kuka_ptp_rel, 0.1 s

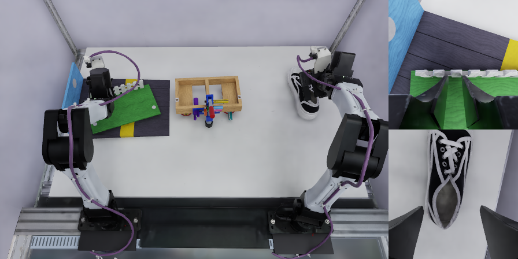R joints -14 99 73 -21 -8 -26, 440 -405 128, 69 -2 -72, 18 -96 21, 82. L joints 3 104 56 17 -19 -6, 467 388 81, 78 37 -50, 38 -92 -9, 21. Camera -181 12 955, 48 2 -88, 1 -100 -2

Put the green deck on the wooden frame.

R: PTP_REL {A1 0.02, A2 0.26, A3 0.07, A4 -0.12, A5 0.29, A6 0.12}
R: GRIP(83.0)
L: PTP_REL {A1 0.10, A2 0.66, A3 0.41, A4 0.22, A5 0.09, A6 0.06}
